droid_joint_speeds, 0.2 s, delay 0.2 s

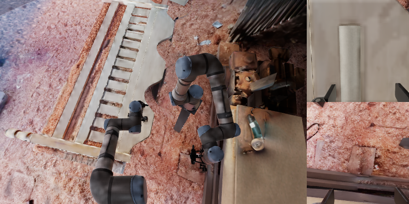R joints 47 -93 -110 -67 90 109, -257 -81 248, 1 0 -100, 46 -89 0, 88. L joints -146 -117 -91 -60 91 12, 265 -101 180, 4 -3 -100, -92 -38 -3, 87. Camera -63 185 1407, 23 -36 -90, -84 -55 0

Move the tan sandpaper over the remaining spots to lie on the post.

[0.00, 0.00, 0.00, 0.00, 0.00, 0.00, 0.00, 0.06, -0.17, -0.01, 0.17, 0.01, 0.08, 0.00]
